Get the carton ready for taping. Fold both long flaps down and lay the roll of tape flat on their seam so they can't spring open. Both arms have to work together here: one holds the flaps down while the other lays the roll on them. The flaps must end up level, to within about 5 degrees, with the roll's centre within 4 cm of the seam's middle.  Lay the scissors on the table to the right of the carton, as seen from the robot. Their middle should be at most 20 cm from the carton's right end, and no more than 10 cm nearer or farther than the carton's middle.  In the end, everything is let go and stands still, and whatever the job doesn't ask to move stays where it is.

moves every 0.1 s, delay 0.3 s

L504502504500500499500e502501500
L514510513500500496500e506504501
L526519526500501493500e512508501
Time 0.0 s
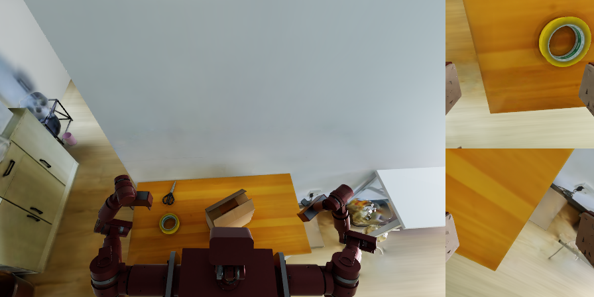C555 R611787359498597526577485562074e650774322 L407784359502600500600498499074e373768332

L533529538500502493500e518510503
L535538548502502494500e523512503
L532546553505503496500e525513501
L525552554507504499500e526514500
L517554551508505503500e526513499
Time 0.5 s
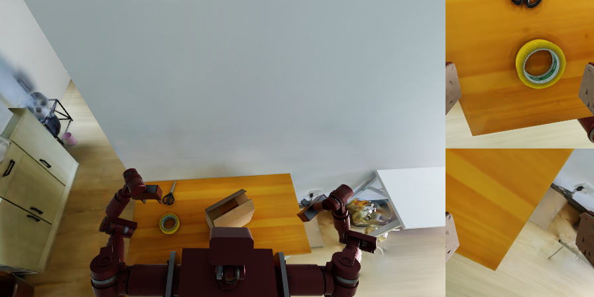C555 R611787359498597526577485562074e650774322 L419794374512599501599488496074e379771333

L510553544508507507500e525511499
L505547536508508508500e522509498
L501535524506507507500e516508498
L500521512503505505500e510505498
L500508503e504502499
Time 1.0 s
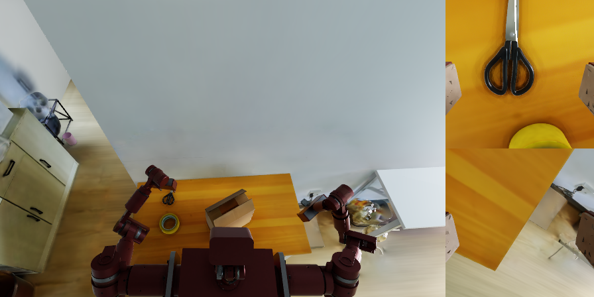C555 R611787359498597526577485562074e650774322 L429820401509599514598493483074e392776333

hold
hold
hold
hold
hold
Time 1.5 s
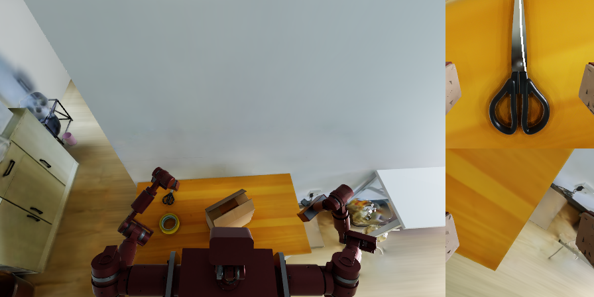C555 R611787359498597526577485562074e650774322 L429828406505598518597500477074e396778333

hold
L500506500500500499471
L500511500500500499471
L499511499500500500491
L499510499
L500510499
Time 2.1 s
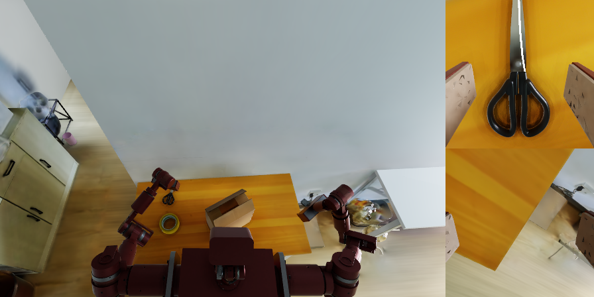C555 R611787359498597526577485562074e650774322 L430829406505598518597499477051e396779332

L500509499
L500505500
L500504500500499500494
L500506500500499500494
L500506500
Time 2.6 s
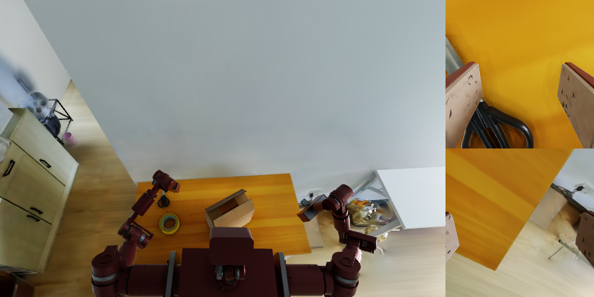C555 R611787359498597526577485562074e650774322 L429834406505598518597499477046e396780331

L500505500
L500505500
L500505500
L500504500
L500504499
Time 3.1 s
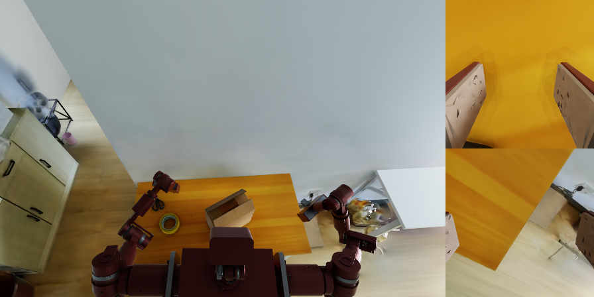C555 R611787359498597526577485562074e650774322 L429837406505598518598499478042e396781330

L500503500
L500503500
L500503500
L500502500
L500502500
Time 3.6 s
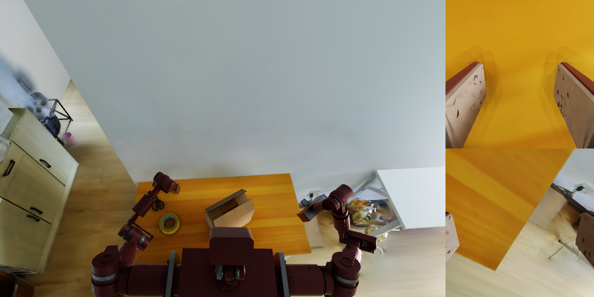C555 R611787359498597526577485562074e650774322 L429839406505598518598499478041e396782329

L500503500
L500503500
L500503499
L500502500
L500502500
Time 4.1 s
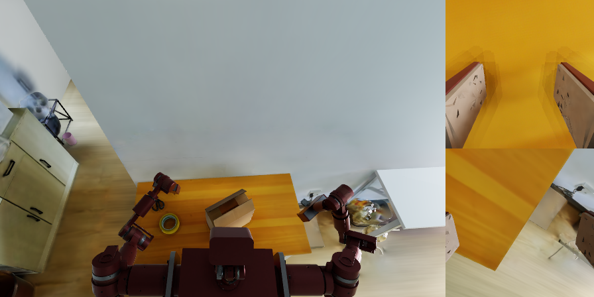C555 R611787359498597526577485562074e650774322 L429840406505598518598499478041e396782329

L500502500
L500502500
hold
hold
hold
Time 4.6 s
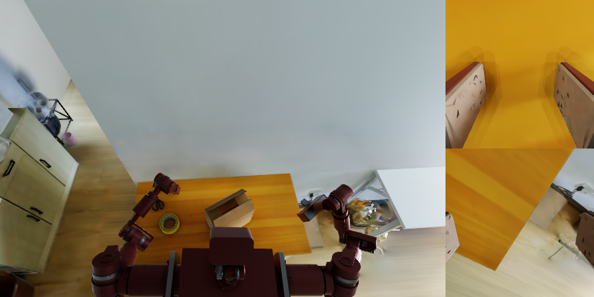C555 R611787359498597526577485562074e650774322 L429842406505598518598499479041e397782329

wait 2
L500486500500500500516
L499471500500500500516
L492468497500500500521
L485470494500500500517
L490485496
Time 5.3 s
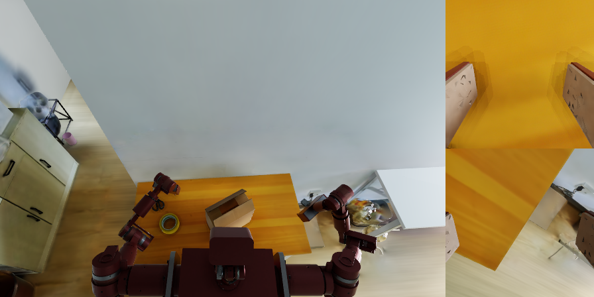C555 R611787359498597526577485562074e650774322 L429839405504598517598499478055e396782329

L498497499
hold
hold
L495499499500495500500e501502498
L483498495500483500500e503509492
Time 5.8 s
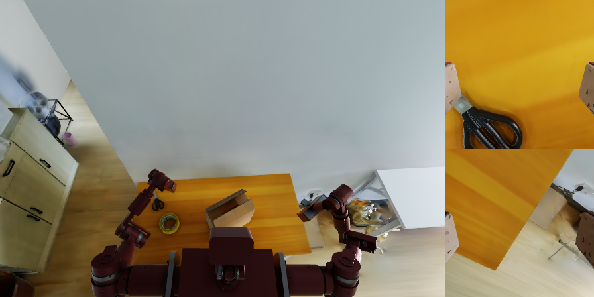C555 R611787359498597526577485562074e650774322 L425829404505598518597500478074e393780330

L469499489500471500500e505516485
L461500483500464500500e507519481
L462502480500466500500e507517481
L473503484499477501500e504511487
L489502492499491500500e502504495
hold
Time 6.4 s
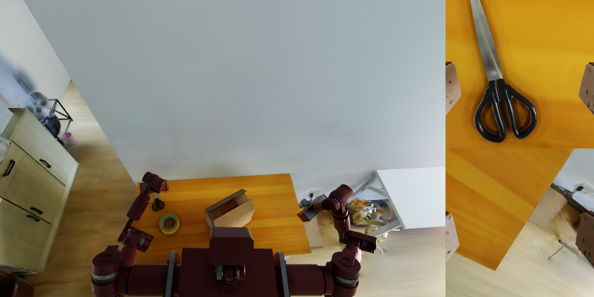C555 R611787359498597526577485562074e650774322 L411828399497598518597499524074e395786324

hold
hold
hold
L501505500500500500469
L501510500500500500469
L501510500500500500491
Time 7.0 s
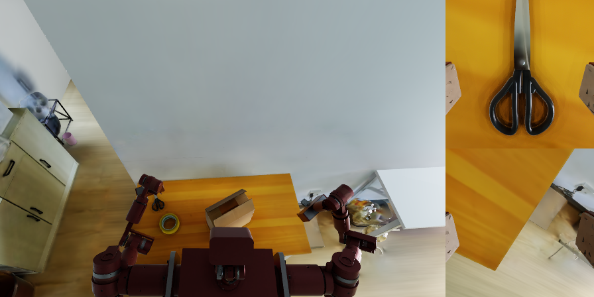C555 R611787359498597526577485562074e650774322 L406829396494598517593499537074e396788321

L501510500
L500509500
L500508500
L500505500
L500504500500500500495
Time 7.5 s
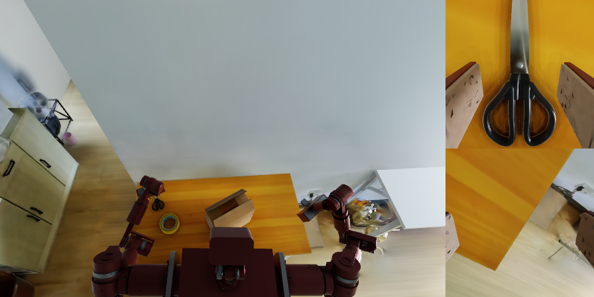C555 R611787359498597526577485562074e650774322 L407833396494598517593499537045e396789320

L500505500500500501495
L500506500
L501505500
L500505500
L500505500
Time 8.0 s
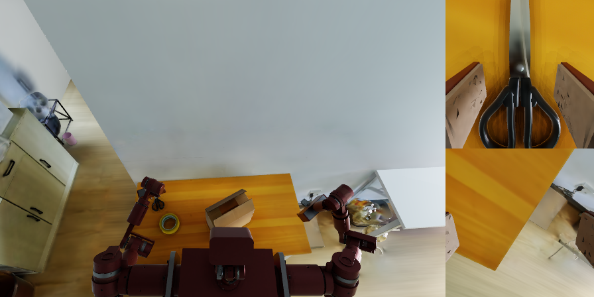C555 R611787359498597526577485562074e650774322 L407836396494598517593500537041e396790319

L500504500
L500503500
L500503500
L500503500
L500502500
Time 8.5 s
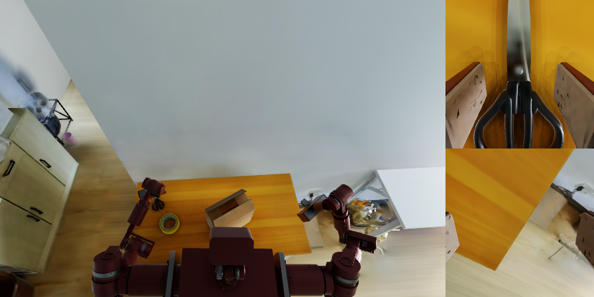C555 R611787359498597526577485562074e650774322 L407838396494598517593500537041e397790318

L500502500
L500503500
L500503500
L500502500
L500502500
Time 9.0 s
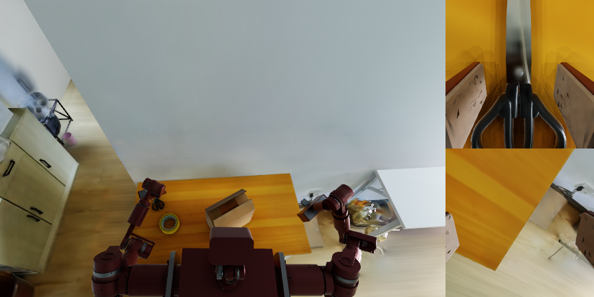C555 R611787359498597526577485562074e650774322 L407840396493598517593500537041e397791318

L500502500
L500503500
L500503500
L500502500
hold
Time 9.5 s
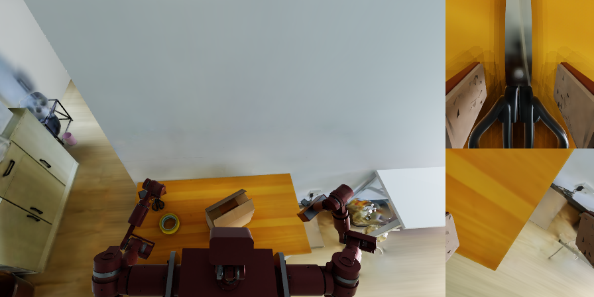C555 R611787359498597526577485562074e650774322 L407841396493598517593500538041e397791318

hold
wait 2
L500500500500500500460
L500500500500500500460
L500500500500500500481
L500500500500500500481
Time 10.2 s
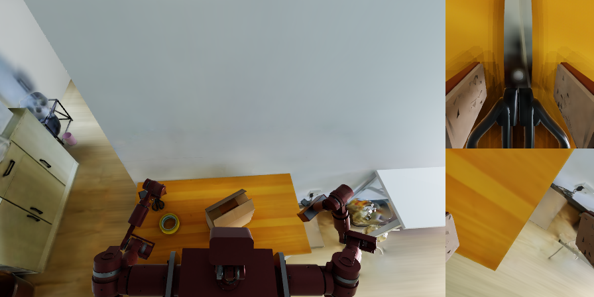C555 R611787359498597526577485562074e650774322 L407841396493598517593500538031e397791318

L500500500500500500481
L503487499501499500490
L505474498
L515466495503494501490
L524461493505490502490
L523467493504492502490
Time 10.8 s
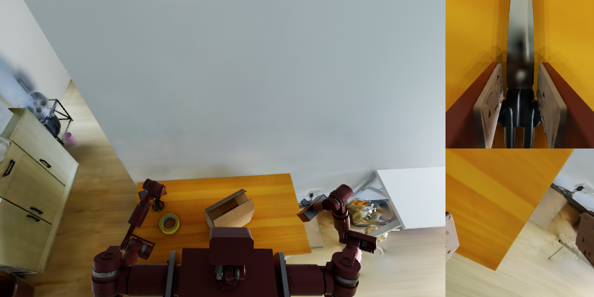C555 R611787359498597526577485562074e650774322 L408839395493598517593500538020e398791318

L518474495503494501490
L510485498502497500490
L503496500
hold
hold
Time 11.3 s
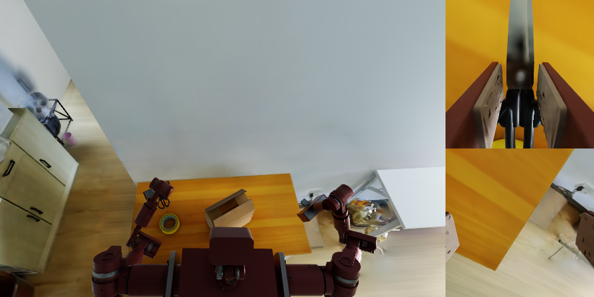C555 R611787359498597526577485562074e650774322 L418822393488597522587499549020e405790320

L503501496e502501498
L514504488499498501490e506504495
L527507476498497502490e512506490
L539509465498497502490e518509485
L546509456498496501490e522511480
L549507450499495501490e524511478
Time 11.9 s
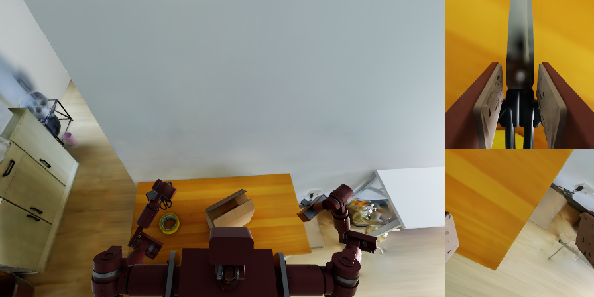C555 R611787359498597526577485562074e650774322 L422822389487597522585500552020e408791319

L550505446500495500490e525510476
L548501446500495499490e525508476
L543498449500495498490e524506478
L536496455500496498490e521504480
L526496465500497498490e516503484
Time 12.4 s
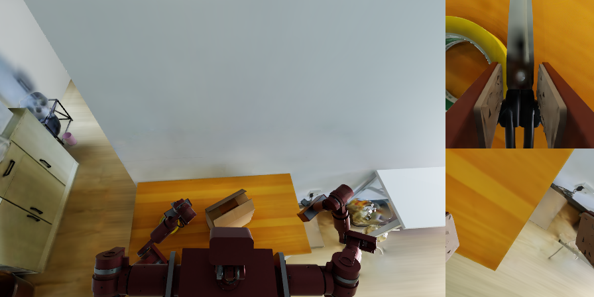C555 R611787359498597526577485562074e650774322 L447826364483597519580502560020e419796309

L514498480e509501491
L506499492e504500497
hold
hold
hold
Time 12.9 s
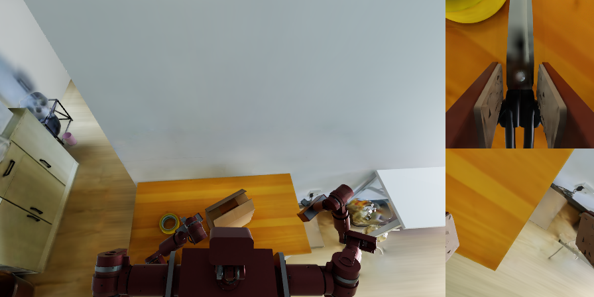C555 R611787359498597526577485562074e650774322 L461824346485597518576500565020e428798300

hold
L504508490499493499490e505503487
L515525467498480497490e515507459
L522534448497473496490e522507439
L517526454497479497490e518503448
L507511479498491499490e508500477
L502502495
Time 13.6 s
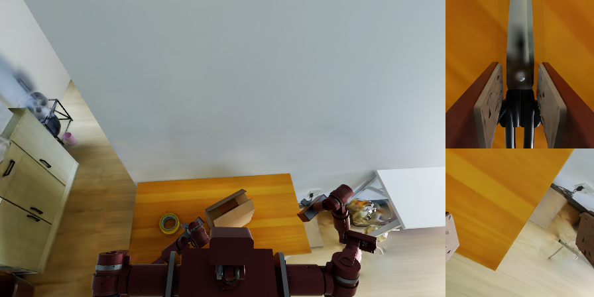C555 R611787359498597526577485562074e650774322 L465831337485598514561498579020e431800291

hold
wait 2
L500504501
L500509501
L499510500
L500508499e486502511
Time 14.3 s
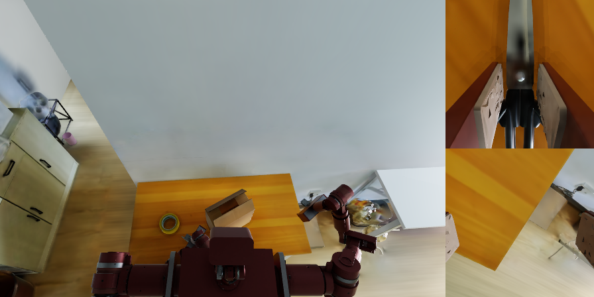C555 R611787359498597526577485562074e650774322 L469836328485598509550499586020e435801280

L500507500e485502514
L498507501
L500506500
L500504500
L500502500500501500522e493500508
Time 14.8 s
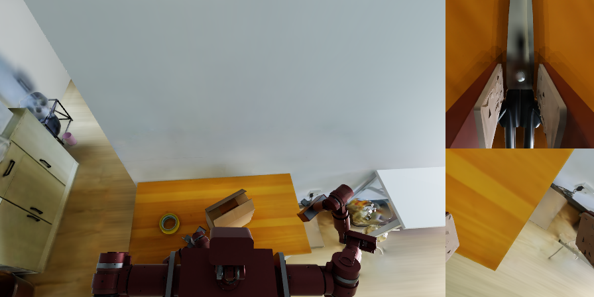C555 R611787359498597526577485562074e650774322 L468840328485598509550499587020e430801282

L500501500500501500522e494500508
L499501500500500500509
hold
hold
hold
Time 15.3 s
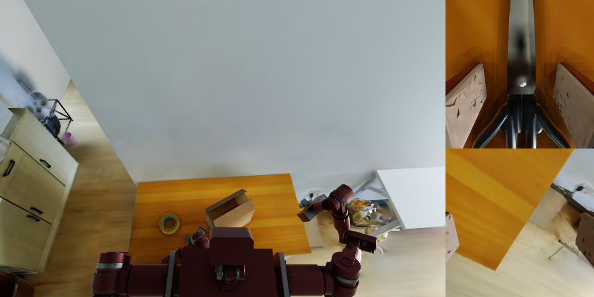C555 R611787359498597526577485562074e650774322 L468842328485598509551500586041e428802284

L499490501500500500509
L497479501500500500509
L489472504500500500518
L482469507500500500516e496497522
L484474508500500500512e495497522
L486480507500500501509
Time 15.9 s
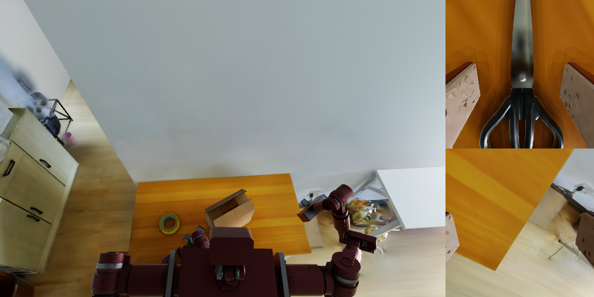C555 R611787359498597526577485562074e650774322 L467836329485598509550500586056e429801286

L493489503
L499498501
hold
hold
L479502509e483502506
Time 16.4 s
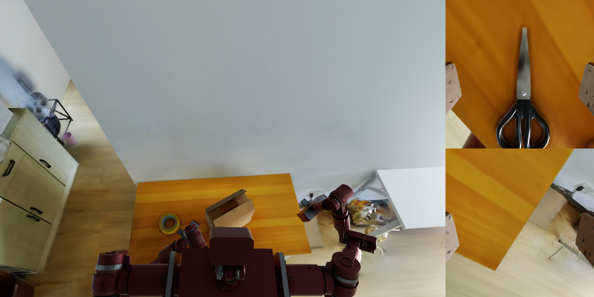C555 R611787359498597526577485562074e650774322 L461825332484598509550500587074e427800293

L433502529498500500500e447502518
L400493544500499500500e422497526
L418486536e435493520
L463491516e471495509
L493498503
hold
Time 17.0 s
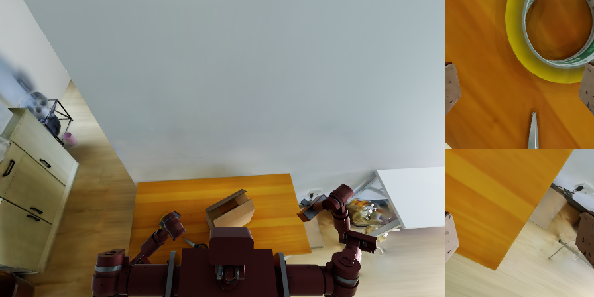C555 R611787359498597526577485562074e650774322 L433824344485598508550501586074e409800299

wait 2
R492500501500499502500e496501502
R469499504502495506500e484505509
R440495505503491512500e468509516
R416490501503487517500e454511521
R399483494503484521500e443511521
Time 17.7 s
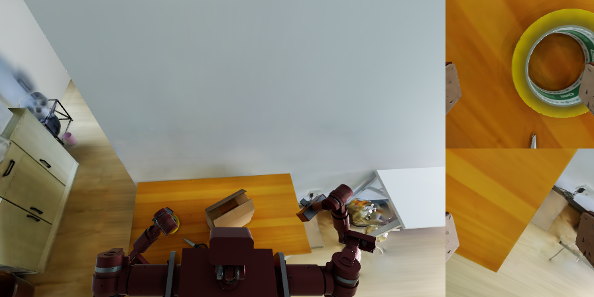C555 R608786359495596526577487563074e647775324 L427823346484598509550500587074e402799302

R389474482502482524500e435509519
R386465468501481525500e429506516
R396460458499481523500e430502511
R409457451498482522500e433498505
R428459451497484519500e443497500
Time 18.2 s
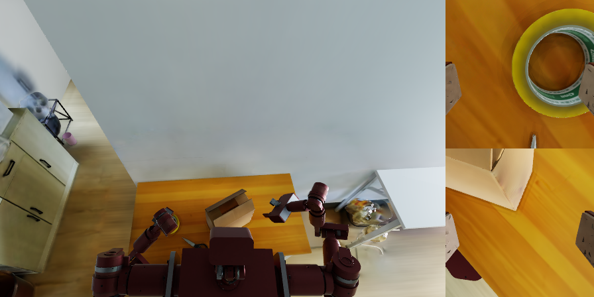C555 R558777355454586524558509581074e621780333 L427823346484598509550500587074e402799302

R450467459497488513500e458496499
R473480474498493507500e475496499
R491492490500497503500e491500498
R498499498
hold
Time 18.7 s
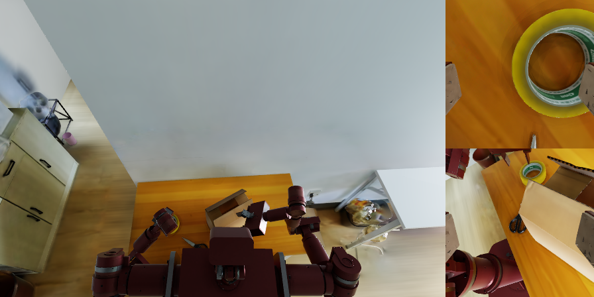C555 R519758332425565504528528592074e592779335 L427823346484598509550500587074e402799302

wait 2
R492501498499499501500e497504495
R471507493497497504500e487514482
R446514486496495507500e476524465
R428519479496494509500e468528451
R419523473498494510500e464527441
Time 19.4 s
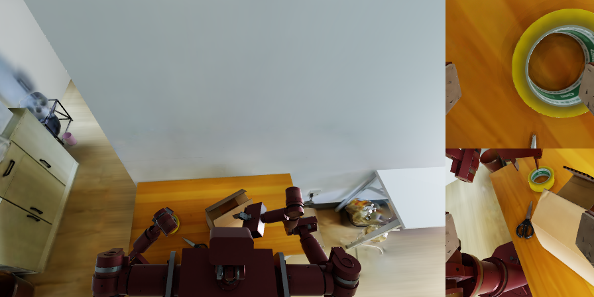C555 R514757330422563501524529593074e587781332 L427823346484598509550500587074e402799302

R419524469501495509500e464522437
R428520467503497507500e467513441
R445514471505498505500e475506452
R467508480503498503500e485503470
R487502491e494501488
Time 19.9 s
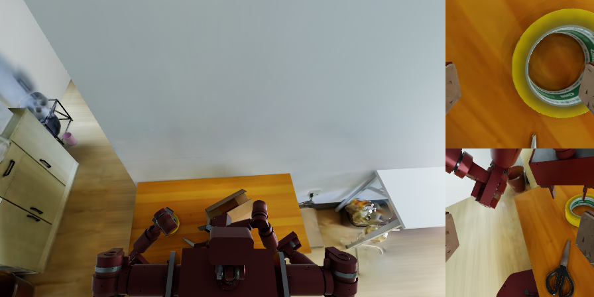C555 R476768318414550492510532594074e572792307 L427823346484598509550500587074e402799302

R498500498
hold
hold
hold
R497513502500502496500e500500500
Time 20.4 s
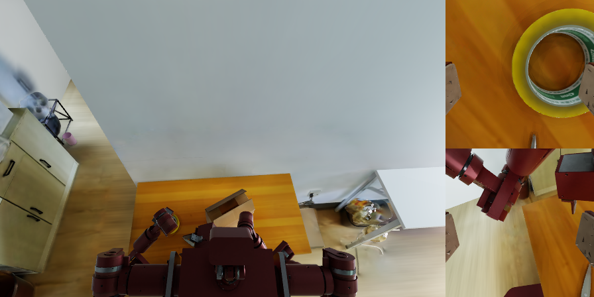C555 R463771311412547492506529596074e565794295 L427823346484598509550500587074e402799302

R492548506499506485500e500499504
R493587513499511473500e500498508
R504607523503516466500e499497511
R519604531509517466500e499497512
R527582534511515472500e500497510
R522550526509510482500e500498507
R509517511504503494500e500499503
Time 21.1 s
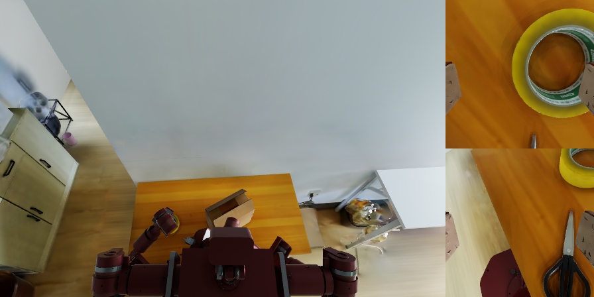C555 R463809318439579508536518591074e565793298 L427823346484598509550500587074e402799302

R501503502
hold
hold
hold
R500505500500500500469
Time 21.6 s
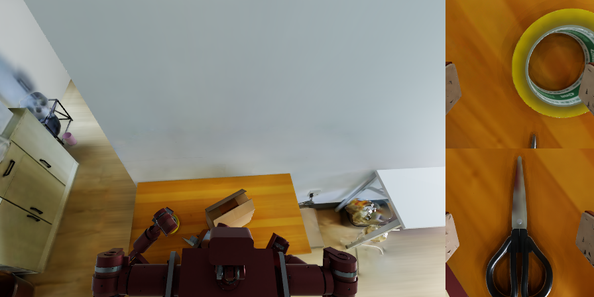C555 R470827327459588523549500587074e565793300 L427823346484598509550500587074e402799302

R499510500500500500469
R499512501501501499490
R499510500
R499508500
R500508500
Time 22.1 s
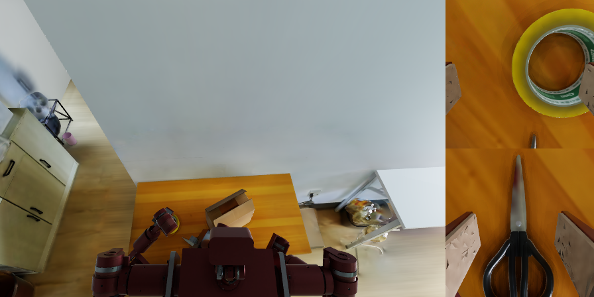C555 R470830327459588523549500587046e565793300 L427823346484598509550500587074e402799302

R500506500e500503491
R500506501e499502490
R499506500
R499505500
R500505500
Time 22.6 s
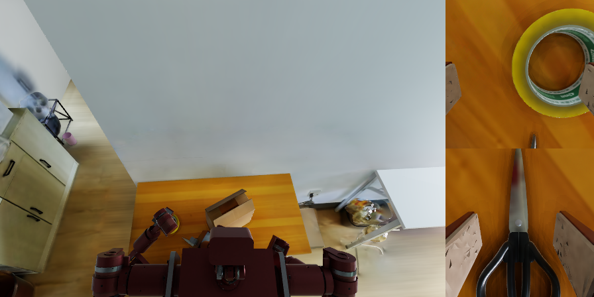C555 R469834327460588524549499587044e565794298 L427823346484598509550500587074e402799302

R500505500
R500505500
R500504500
R500503500e499501492
R500503501e498501492
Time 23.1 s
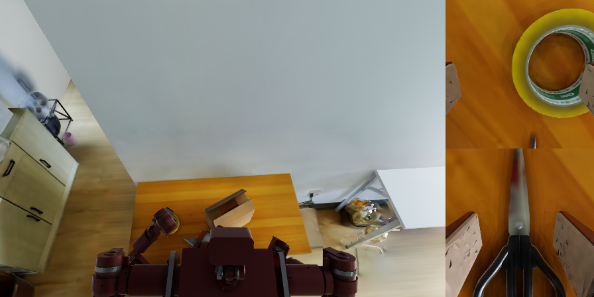C555 R469836327460588524550499587044e565794296 L427823346484598509550500587074e402799302

R499503500
R500503500
R500502500
R500502500
R500503500
